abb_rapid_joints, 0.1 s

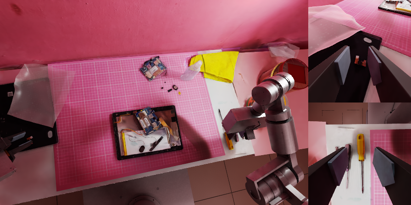R joints 133 -101 78 69 9 -135 21, 311 -348 62, -38 0 -93, 1 100 0, 41. L joints -88 -59 103 -97 -73 56 60, 413 362 37, 37 -68 -63, -88 -48 0, 29. Camera 317 78 743, 21 -21 -95, -18 -97 17
T_ROB_R: MoveAbsJ [133.4,-100.9,78.3,69.3,8.8,-134.7,21.2], vmax, fine, tool0;
T_ROB_R: g_MoveTo 41.5;
T_ROB_L: MoveAbsJ [-88.4,-58.5,103.3,-97.4,-72.6,55.8,60.2], vmax, fine, tool0;
T_ROB_L: g_MoveTo 28.6;

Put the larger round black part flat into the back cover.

T_ROB_L: MoveAbsJ [-88.3,-57.7,103.0,-99.4,-72.3,56.4,58.2], vmax, fine, tool0;
T_ROB_L: g_MoveTo 39.1;
